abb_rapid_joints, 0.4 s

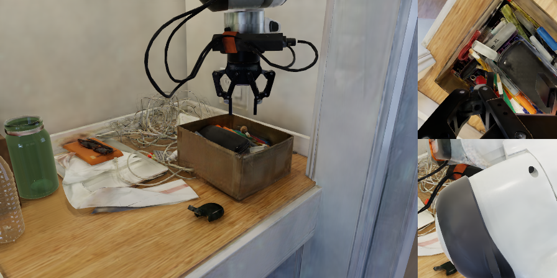R joints -1 29 -24 -101 12 123 27, 597 -238 172, -6 5 -100, 82 58 -2, 54. Camera 141 387 424, 62 -69 -39, -74 -67 0
MoveAbsJ [-0.6,29.0,-24.3,-100.7,11.9,123.2,26.8], vmax, fine, tool0;
g_MoveTo 53.6;

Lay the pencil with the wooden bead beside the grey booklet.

MoveAbsJ [-8.0,39.5,-21.6,-85.1,14.0,116.2,17.0], vmax, fine, tool0;
